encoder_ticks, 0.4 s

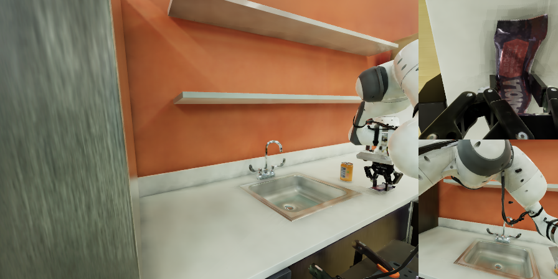R joints -44 48 -17 -87 16 133 23, 371 -601 22, -2 -1 -100, 100 -4 -2, 41. Camera -51 478 407, 92 -37 -14, -38 -92 -4
1547,2592,1852,1054,2228,3563,2315,41

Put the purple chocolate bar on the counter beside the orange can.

1538,2617,1860,1088,2238,3558,2290,0
